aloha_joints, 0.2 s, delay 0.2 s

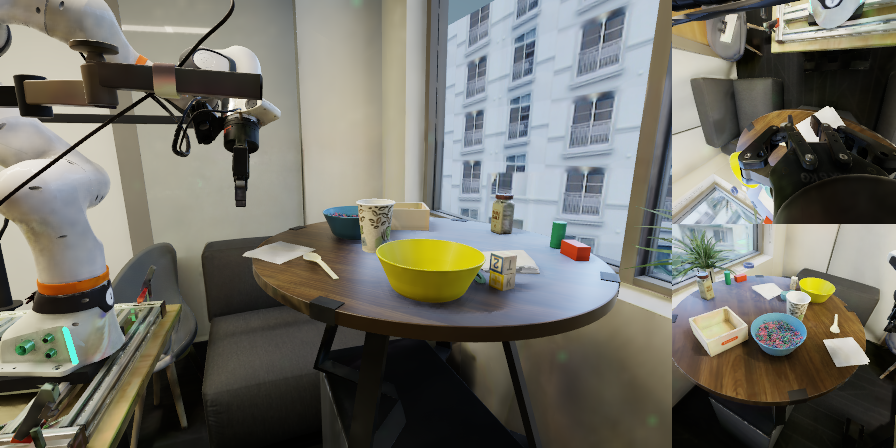R joints 1 -37 17 -149 -16 105 14, 325 10 134, -4 -44 -90, -7 90 -44, 36. Camera 383 -758 243, 18 96 -22, 98 -19 -1
[0.012, -0.648, 0.289, -2.598, -0.277, 1.827, 0.244, 0.41]

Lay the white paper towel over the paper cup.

[0.059, -0.670, 0.571, -2.725, -0.443, 1.876, 0.474, 0.42]
